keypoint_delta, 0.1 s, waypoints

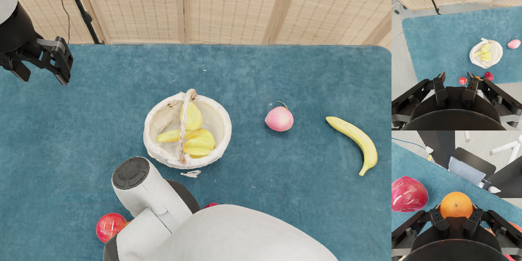R -61 811 28, 14 95 -26, -88 0 -48, 73. L -252 427 263, 0 100 0, 100 0 -9, 59. Camera 846, 1 93 36, 100 -1 0

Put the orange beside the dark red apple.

R499502501511501504489500494 L500500499504499500495499501
